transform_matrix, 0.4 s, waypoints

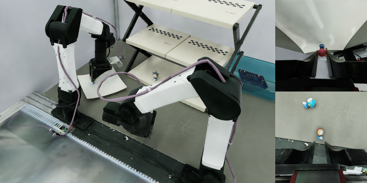R 61 -20 60, 69 9 -72, 16 -99 3, 37. L 230 367 59, -16 3 -99, -58 -81 7, 29. Camera -395 -261 700, 65 38 -65, 51 -86 0
right matrix: 0.705 0.156 0.692 0.061 0.132 -0.987 0.088 -0.020 0.697 0.030 -0.716 0.060; gripper: 0.037
left matrix: 0.795 -0.585 -0.162 0.230 -0.589 -0.808 0.028 0.367 -0.147 0.074 -0.986 0.059; gripper: 0.029

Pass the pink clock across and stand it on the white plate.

right matrix: 0.691 0.155 0.706 0.064 0.133 -0.987 0.087 -0.021 0.710 0.034 -0.703 0.063
left matrix: 0.793 -0.588 -0.162 0.230 -0.593 -0.805 0.022 0.366 -0.143 0.078 -0.987 0.059; gripper: 0.012
